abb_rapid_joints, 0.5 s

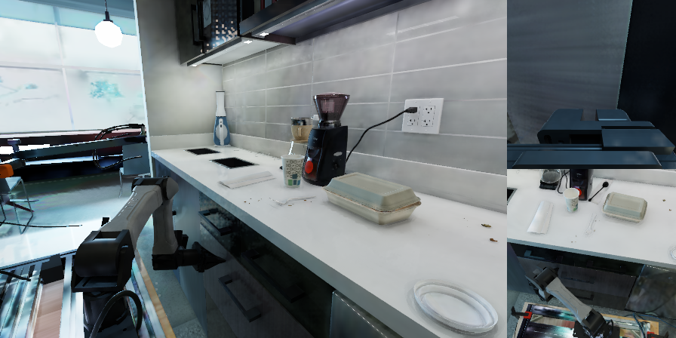R joints 58 171 78 65 55 -66, 372 287 -249, 96 -1 -27, 27 -1 96, 0. Camera -1 -460 287, 55 80 -23, 82 -57 -1
MoveAbsJ [57.9,170.8,77.7,64.7,55.1,-65.7], vmax, fine, tool0;
g_MoveTo 0.0;

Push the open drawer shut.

MoveAbsJ [57.7,168.1,76.8,60.1,56.9,-64.0], vmax, fine, tool0;
